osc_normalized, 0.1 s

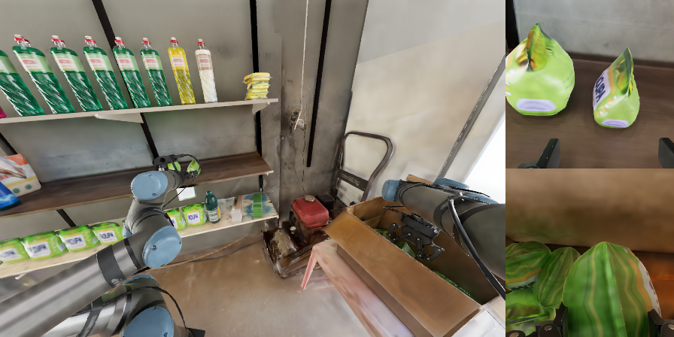R 326 -536 170, -21 33 -92, 85 53 0, 64. L 452 399 452, 88 29 -38, 36 -93 12, 87. Camera -101 -26 761, 89 14 -43, 12 -99 -7

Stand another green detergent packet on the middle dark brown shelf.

[-0.003, 0.002, 0.001, 0.000, 0.000, 0.000, 0.42, 0.000, 0.000, 0.000, 0.000, 0.000, 0.000, -0.99]
